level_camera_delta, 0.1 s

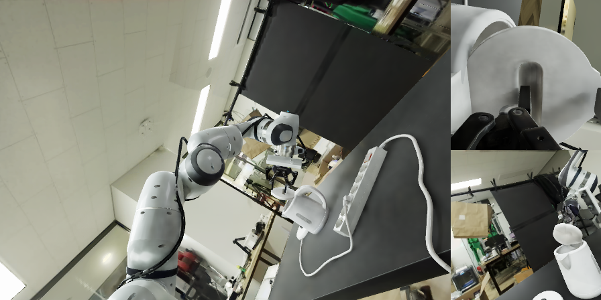R 276 117 1020, -72 36 60, -27 -93 23, 54. Camera 345, 29 -17 94, 51 86 0

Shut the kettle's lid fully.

R479507516483500479501
